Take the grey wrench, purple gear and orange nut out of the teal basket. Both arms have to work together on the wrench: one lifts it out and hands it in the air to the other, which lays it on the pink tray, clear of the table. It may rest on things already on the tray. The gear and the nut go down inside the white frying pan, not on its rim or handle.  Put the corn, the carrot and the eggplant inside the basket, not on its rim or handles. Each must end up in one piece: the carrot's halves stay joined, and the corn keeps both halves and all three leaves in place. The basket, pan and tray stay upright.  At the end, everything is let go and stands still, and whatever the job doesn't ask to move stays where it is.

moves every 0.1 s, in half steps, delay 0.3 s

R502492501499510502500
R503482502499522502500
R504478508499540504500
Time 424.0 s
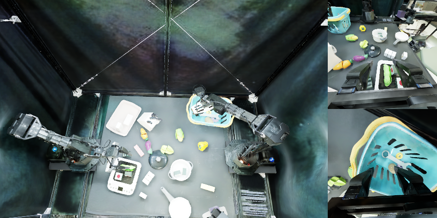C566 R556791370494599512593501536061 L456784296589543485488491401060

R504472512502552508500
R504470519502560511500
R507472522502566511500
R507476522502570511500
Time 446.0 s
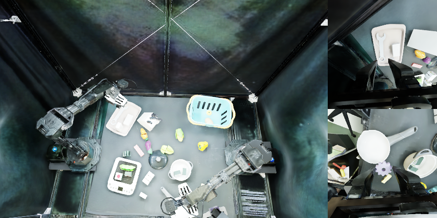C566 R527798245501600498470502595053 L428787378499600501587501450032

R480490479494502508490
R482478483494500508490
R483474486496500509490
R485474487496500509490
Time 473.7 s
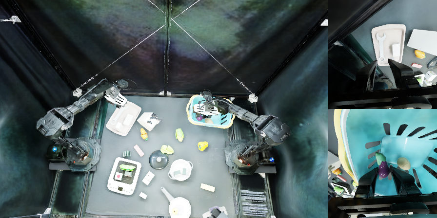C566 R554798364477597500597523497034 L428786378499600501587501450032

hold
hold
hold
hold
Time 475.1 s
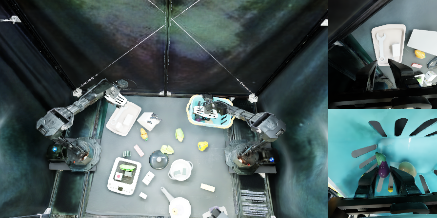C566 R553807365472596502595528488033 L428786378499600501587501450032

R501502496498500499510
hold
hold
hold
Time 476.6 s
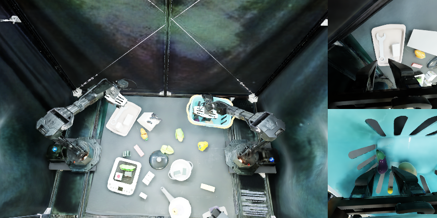C566 R554808364473596501595527487044 L428786378499600501587501450032

R473376494504492498500
R456364475505486493500
R421382446506474487500
R398410426508468481500
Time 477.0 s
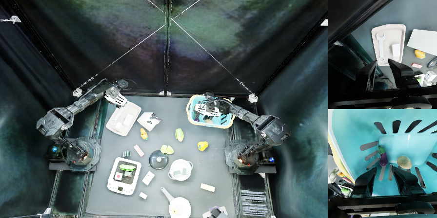C566 R554796363474597500596526486044 L428786378499600501587501450032

R386468415514474476516
R388516416519480472516
R409564438522488479509
R431590460523494484500
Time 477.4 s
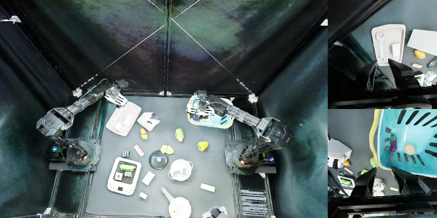C566 R541779353483599499599517498048 L428786378499600501587501450032

R457582485517498492500
R477570499509498497500
R491540503
R498516503
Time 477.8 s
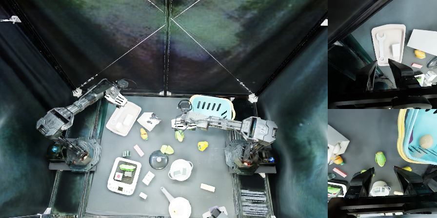C566 R527790342497599510600503505059 L428786378499600501587501450032

R498502503
hold
hold
hold
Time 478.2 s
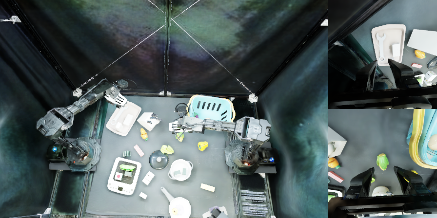C566 R525797341497599512600502506059 L428786378499600501587501450032

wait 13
R495520507507496500500
R489536517516494501500
R494554515513494499500
R504564508505494496500
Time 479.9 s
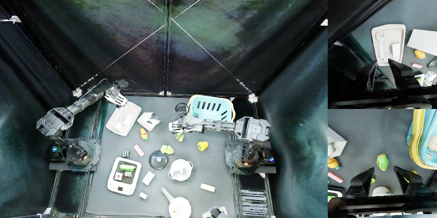C566 R524798343497599514600502506059 L428786378499600501587501450032

R507558505
R508550506
R511542505
R513536506
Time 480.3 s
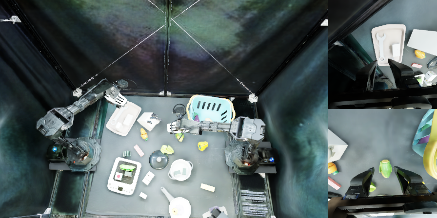C566 R522806345495598519600503509059 L428786378499600501587501450032

R513524506
R513514502
R513510499
R513508502
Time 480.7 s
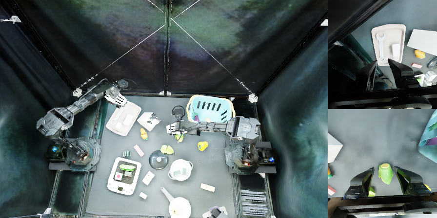C566 R522811346495598519599503510059 L428786378499600501587501450032

R514508500499502497494
R514506500499500497494
R509504501499500497488
R504500501500500500488
R502500501500500500488
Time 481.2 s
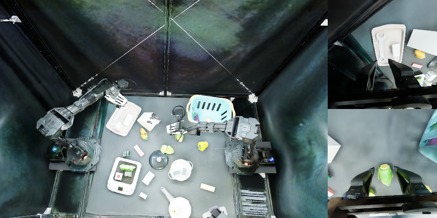C566 R523812346496598519600502510055 L428786378499600501587501450032

R503502499500500500488
R500500500500500500488
R500498500500500500488
R500498500500500500494
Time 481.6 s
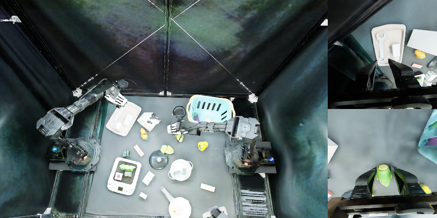C566 R523813346496598519600502509043 L428786378499600501587501450032

R500498500500500500494
R502500501500500500494
R501500498500500500504
hold
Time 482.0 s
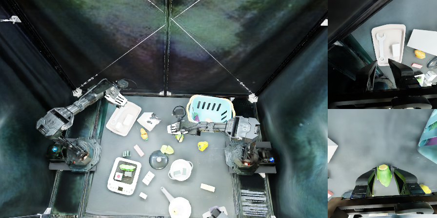C566 R523813346496598519600502509042 L428786378499600501587501450032

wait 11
R498482499
R500466493
R501434488
R499412484
R500382486501500503500
R506366487501502503500
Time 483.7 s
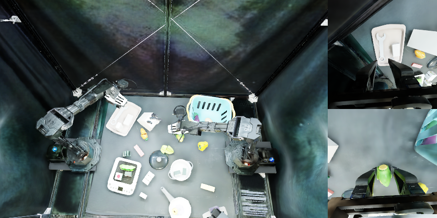C566 R525808345498598519600501508042 L428786378499600501587501450032

R525362505502508501500
R541366521501512503500
R563396553501522503500
R581422580502530501500
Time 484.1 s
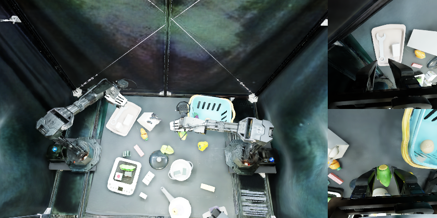C566 R528788344498598520600501505042 L428786378499600501587501450032

R592460596502534501500
R597486600500534500500
R598524594498530499500
R596548590498530499500
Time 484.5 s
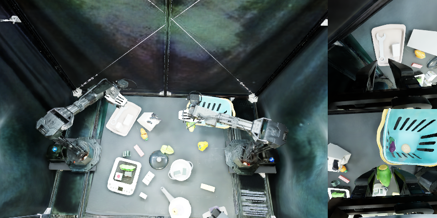C566 R539774353500598520600502492042 L428786378499600501587501450032

R586574580498526499500
R579592576498522499500
R559604559498516499500
R547606544497512498500
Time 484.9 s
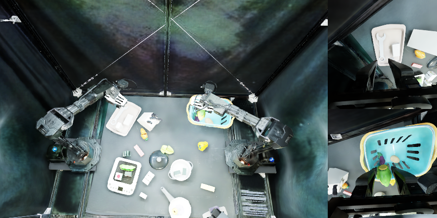C566 R556778369504598521596502472042 L428786378499600501587501450032

R526590525496506499500
R513572513
R507544505
R504526501
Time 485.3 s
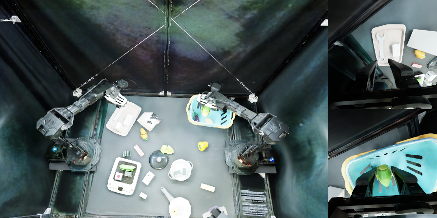C566 R567795380505598520592503461042 L428786378499600501587501450032

R502514501
R503510499
R504510501
R503510499
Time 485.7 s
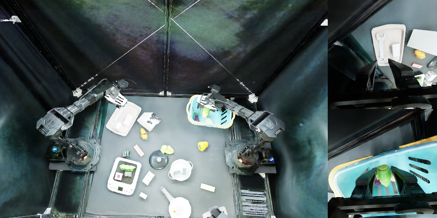C566 R567799380505598519592503461042 L428786378499600501587501450032

R503508499
R502504501
hold
hold
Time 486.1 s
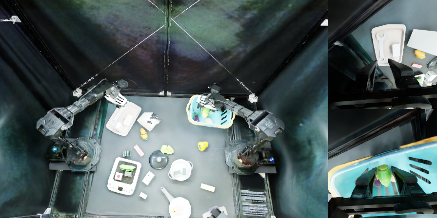C566 R567800380506598519592502461042 L428786378499600501587501450032

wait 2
R500516500
R501532498
R502542497
R502542497
R504536498
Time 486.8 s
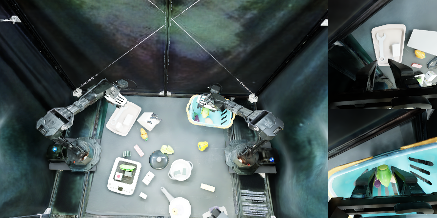C566 R568803381506598519592502462042 L428786378499600501587501450032

R502530497
R501516498
R502508497
R502504497500504500514
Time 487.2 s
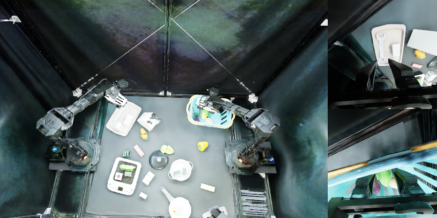C566 R568809380506598519592502462042 L428786378499600501587501450032

R502502497500504500512
R501502498500502500507
hold
hold
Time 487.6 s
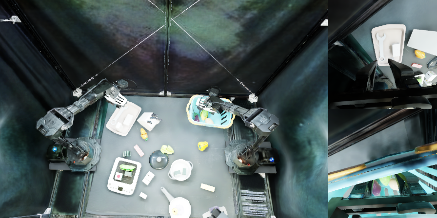C566 R568810381506598519592502461050 L428786378499600501587501450032

hold
hold
hold
hold
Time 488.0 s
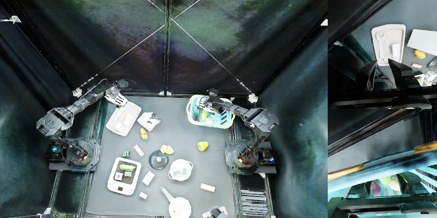C566 R568810380506598519592502461053 L428786378499600501587501450032

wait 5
R498478499
R501456498
R496424499
R486400503504496501500
R465380484506484499500
R443368463506474499500
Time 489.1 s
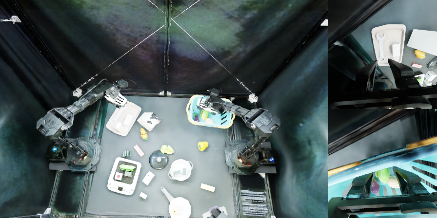C566 R569806379508598517592500460053 L428786378499600501587501450032

R417380436507462497500
R402392424509456497500
R391416411511450495500
R389430407512448496500
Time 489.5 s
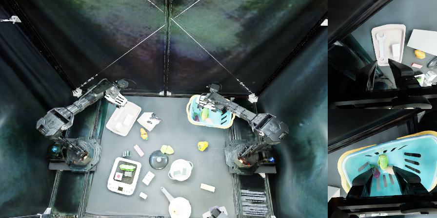C566 R564789375508598519595498468053 L428786378499600501587501450032

R381448409512450496500
R374460412514452497500
R368484420514458497496
R360496424513462499500
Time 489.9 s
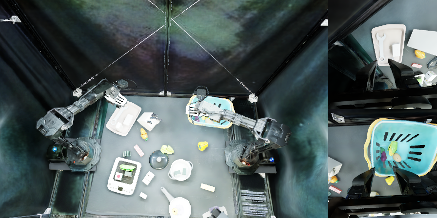C566 R544776357504596527600495501053 L428786378499600501587501450032

R358514435513468499500
R356526445513472499500
R355538457512478501500
R356546462512482501500
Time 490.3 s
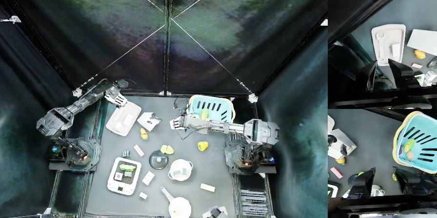C566 R521776343500594534597491524050 L428786378499600501587501450032

R359552469512488503500
R358554471514490505500
R367550472513494506500
R377542474512500508500
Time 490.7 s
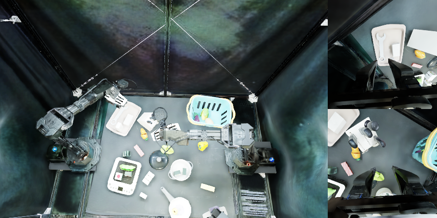C566 R499785337498592539593488534050 L428786378499600501587501450032

R408530486509502508500
R436516495507504507500
R464498500504502508500
R480482501503502507500
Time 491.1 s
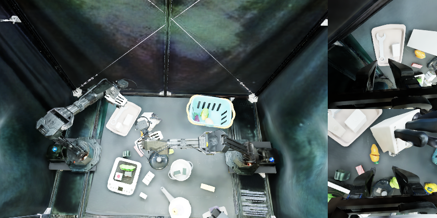C566 R476800332497589545592485535050 L428786378499600501587501450032

R485472497503498507500
R488472499503500507500
R489474498503498507500
R489474498501498506500
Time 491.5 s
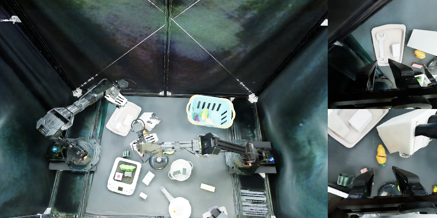C566 R473803332497589546593485534050 L428786378499600501587501450032

R491476499501500506500
R494480498
R497484501
R498486499
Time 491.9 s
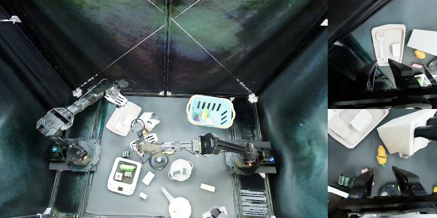C566 R473802332496588547593486534050 L428786378499600501587501450032

R498488499
R498490499
R498492499
hold
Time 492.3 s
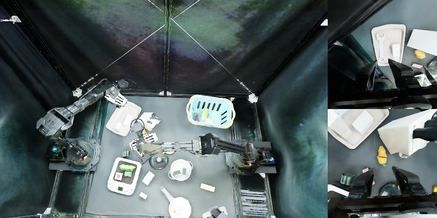C566 R472800332495588547593487534050 L428786378499600501587501450032

hold
hold
hold
hold
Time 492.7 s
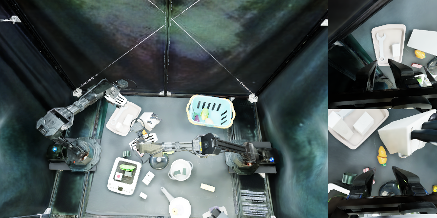C566 R472800332495588547593487534050 L428786378499600501587501450032

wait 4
R494518515494504498500
R491534528486510495500
R495566535488510492500
R504580544491508492500
R507576539495504494500
R505568528
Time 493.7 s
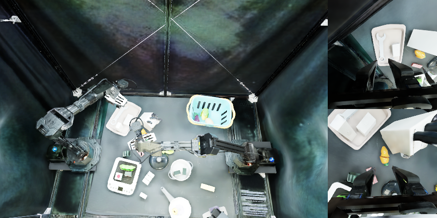C566 R470801333496590543594490531050 L428786378499600501587501450032

R510564521499500494500
R511562520500500493500
R514552519500500493500
R514540515500502493500
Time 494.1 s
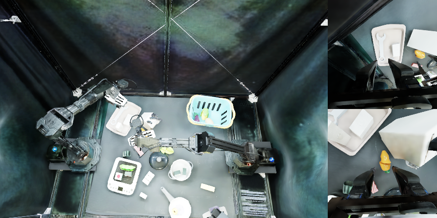C566 R469807337495591541595491530050 L428786378499600501587501450032

R515534513498502492500
R515534513498502492500
R514532515500502493494
R514530512500502493494
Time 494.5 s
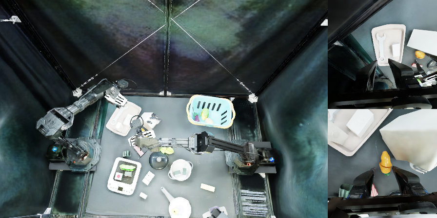C566 R469810338495591541595491531050 L428786378499600501587501450032

R510524510499502494488
R508518506501500496488
R506510502499500497488
R503504499499500497488
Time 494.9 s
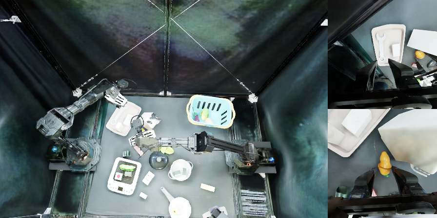C566 R470813339497591541595489530041 L428786378499600501587501450032

R503504499499500497488
R502504501498500499488
R502504501498500499494
R501504498500500500494
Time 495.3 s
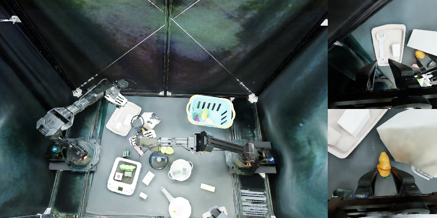C566 R470814339498591541595488530034 L428786378499600501587501450032

R500502500500500500494
R501504498498500499504
R503504499
hold
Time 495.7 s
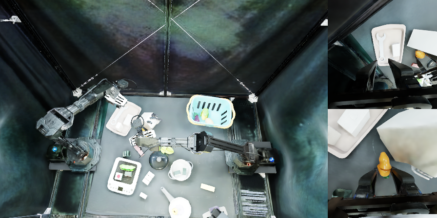C566 R470814339498591541595488530033 L428786378499600501587501450032

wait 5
R503486492
R501468484
R500434468
R494402455502500504500
R498360443504500508500
R505330433503498509500
R527320439502496511500
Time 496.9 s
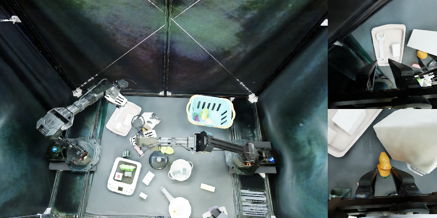C566 R473810338504591540595484528033 L428786378499600501587501450032

R550326452502494508500
R583350477501494506500
R608378494499494502500
R625410512499498502500
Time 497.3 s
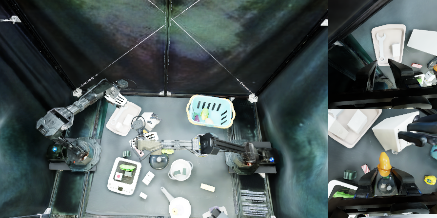C566 R478786328502591541595485529033 L428786378499600501587501450032

R635434529499502502500
R643462546499508502500
R643476554499512502500
R641488555496518502500
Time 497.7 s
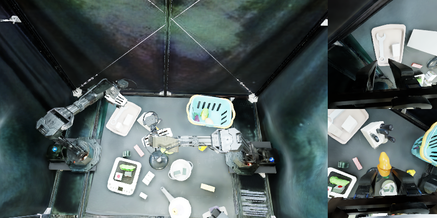C566 R496772328503592540594483531033 L428786378499600501587501450032

R641496553496522502500
R639504556496526502500
R638512557497530501500
R636524559497534501500
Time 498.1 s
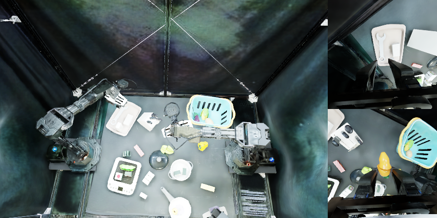C566 R525769339508593537596483522033 L428786378499600501587501450032

R634532560497538501500
R629542563497542501500
R626550564496546499500
R621558563496550499500
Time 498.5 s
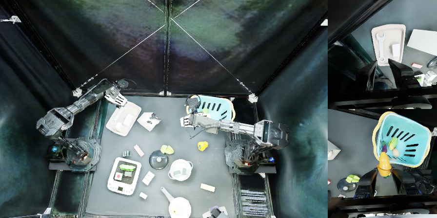C566 R549772350515594532599483503033 L428786378499600501587501450032

R621566561496552499500
R604572554496548502500
R591580548496544502500
R560576529496528499500
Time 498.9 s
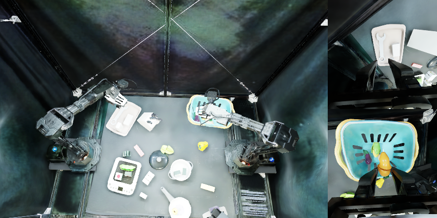C566 R569780360522594525596483478033 L428786378499600501587501450032

R533568515497516498500
R509542504
R502522501
R503510499
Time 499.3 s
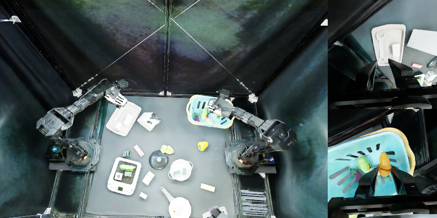C566 R584793368526595517588484455033 L428786378499600501587501450032

R503508499
R502508501
R503508499
R502506501
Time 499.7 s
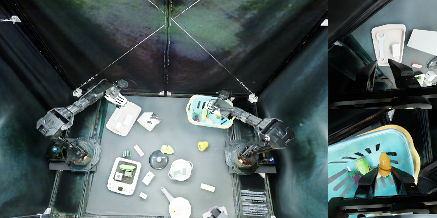C566 R584795368526595516588484455033 L428786378499600501587501450032

hold
hold
hold
hold
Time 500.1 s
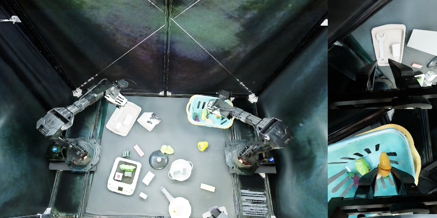C566 R584796368527595516588483455033 L428786378499600501587501450032

R496516499
R492534497
R494548498
R495554497
R495552497
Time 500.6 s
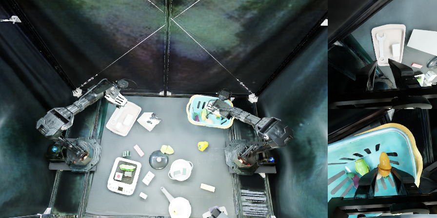C566 R584798368527595516587483454033 L428786378499600501587501450032

R495546497
R495538497
R496530495
R496516495
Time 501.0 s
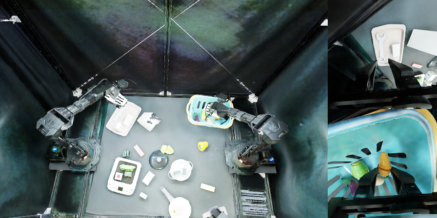C566 R584807369527595516587483454033 L428786378499600501587501450032

R496506495
R498502496500496500515
R498502496500496500515
R497500498500498500510
